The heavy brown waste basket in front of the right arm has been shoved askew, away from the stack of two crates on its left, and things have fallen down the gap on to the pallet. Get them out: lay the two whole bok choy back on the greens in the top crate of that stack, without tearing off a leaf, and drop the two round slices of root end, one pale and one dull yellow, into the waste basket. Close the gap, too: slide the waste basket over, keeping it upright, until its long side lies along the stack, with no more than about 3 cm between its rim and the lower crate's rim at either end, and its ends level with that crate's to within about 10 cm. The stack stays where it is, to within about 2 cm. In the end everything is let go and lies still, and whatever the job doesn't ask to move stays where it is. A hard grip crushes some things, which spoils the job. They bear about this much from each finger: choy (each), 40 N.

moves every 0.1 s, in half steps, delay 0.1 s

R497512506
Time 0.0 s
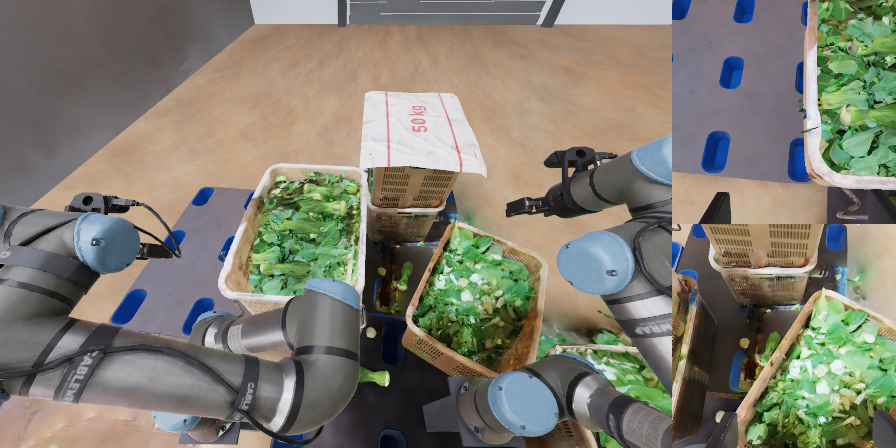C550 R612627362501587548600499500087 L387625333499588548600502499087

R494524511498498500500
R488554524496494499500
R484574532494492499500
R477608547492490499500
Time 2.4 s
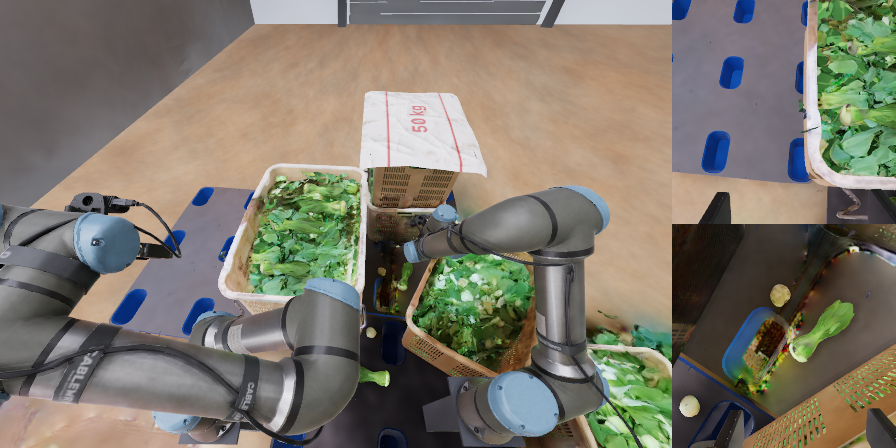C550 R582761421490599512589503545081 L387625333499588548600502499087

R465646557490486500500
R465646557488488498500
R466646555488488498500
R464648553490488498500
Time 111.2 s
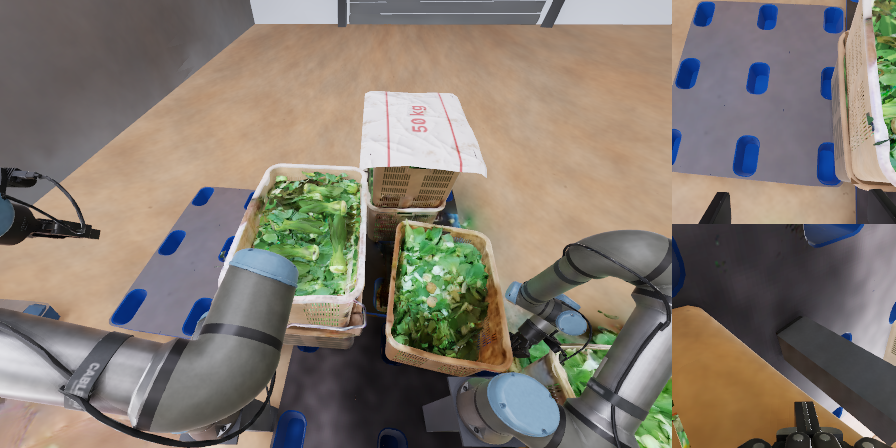C550 R655788313446572455483439423000 L350613337499588548600502499087

R500500500
R500500500500500500500
R538512515
R526508515
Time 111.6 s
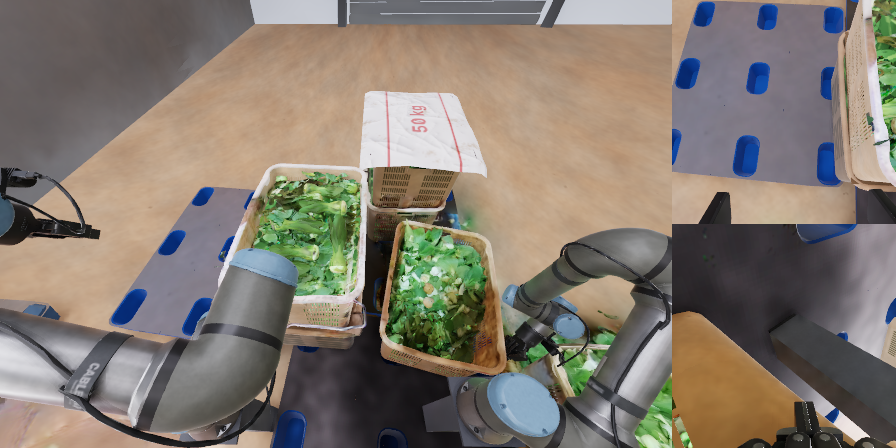C550 R652788311447572455483439423000 L350613337499588548600502499087

R506502503
hold
hold
R482500497500506500500
R463502493500512500500
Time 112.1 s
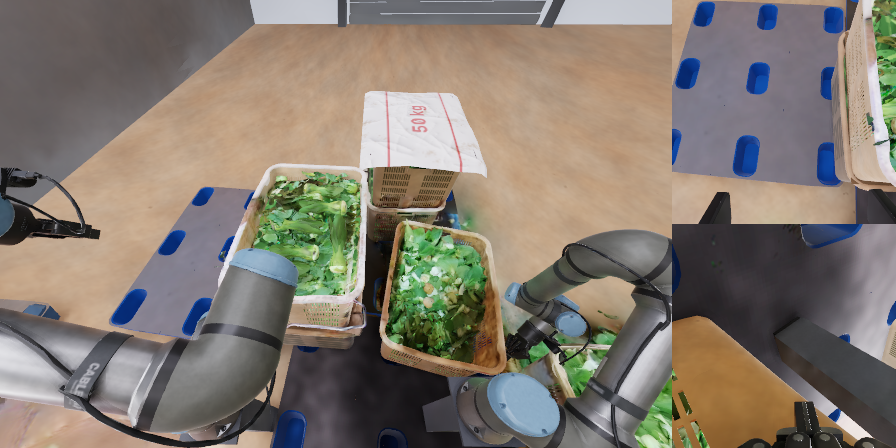C550 R654788312447572455483439423000 L350613337499588548600502499087

R451496487500510500500
R454490486
R458486482
R500500500
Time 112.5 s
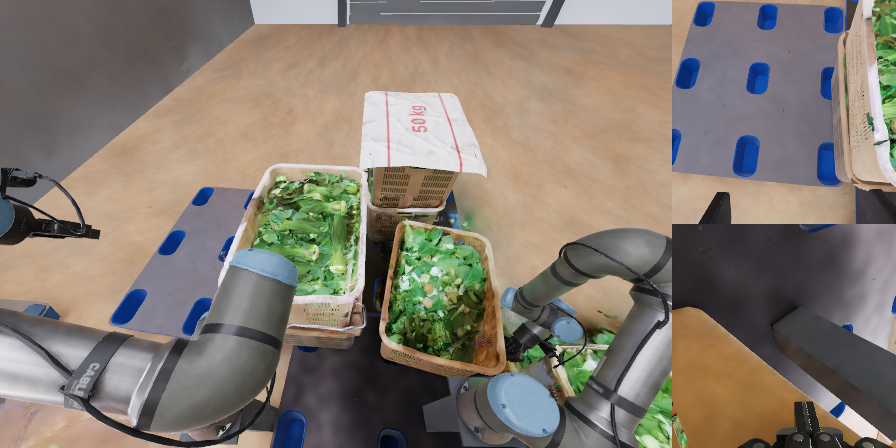C550 R649788310445572457479439424000 L350613337499588548600502499087

R500500500
R543512520
R527506519
R506502501
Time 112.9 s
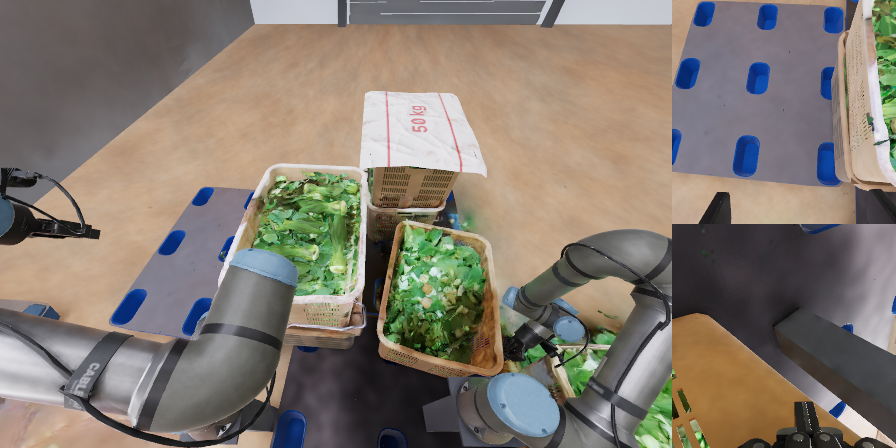C550 R650789311445572457479439424000 L350613337499588548600502499087

hold
hold
R478498496500502500500
R459496491500504500500
R446490486
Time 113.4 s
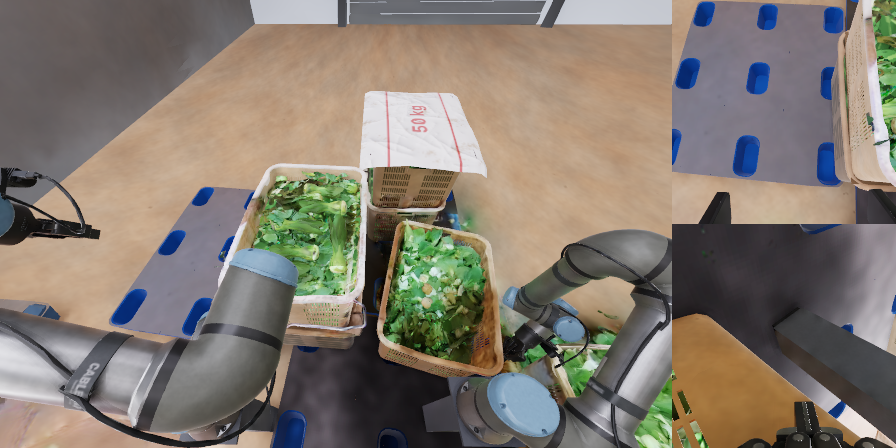C550 R648789310444571457479438424000 L350613337499588548600502499087

R452486485
R449482481
R500500500
R500500500
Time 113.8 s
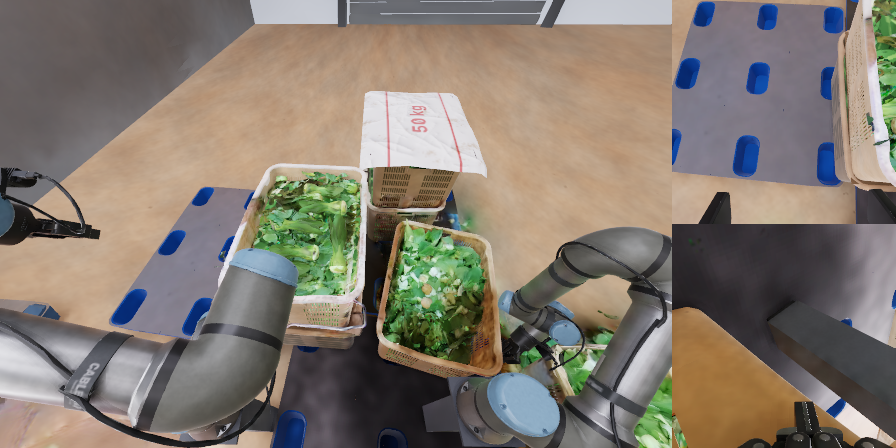C550 R643788308445572458478439424000 L350613337499588548600502499087

R534510514
R524506514
R506502501
hold
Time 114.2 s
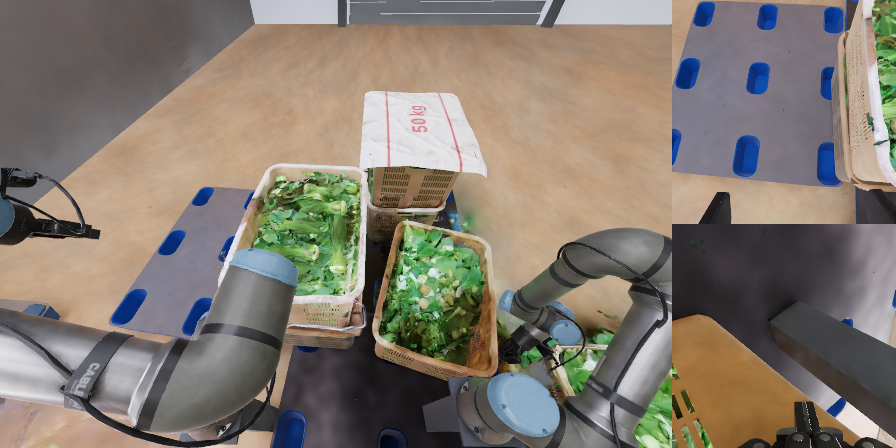C550 R645788309444572458478439424000 L350613337499588548600502499087

R481498495500504500500
R461498493500508500500
R446492486500506500500
R448488485
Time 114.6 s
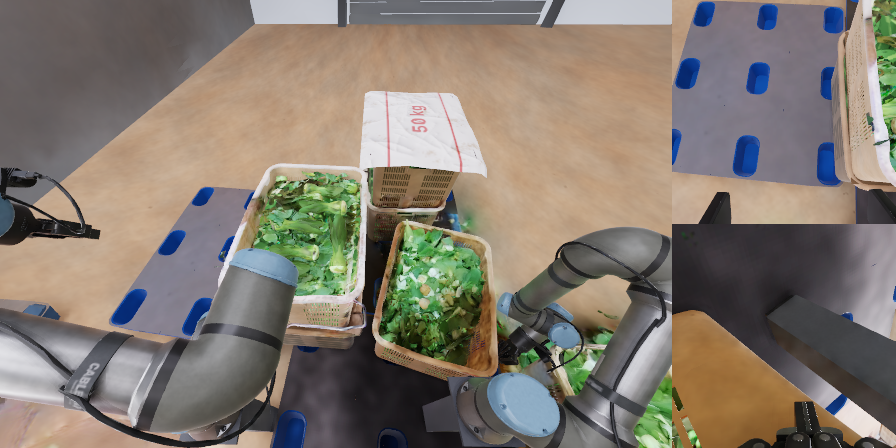C550 R641788307443571460476438425000 L350613337499588548600502499087

R468488488
R500500500
R500500500
R525508510
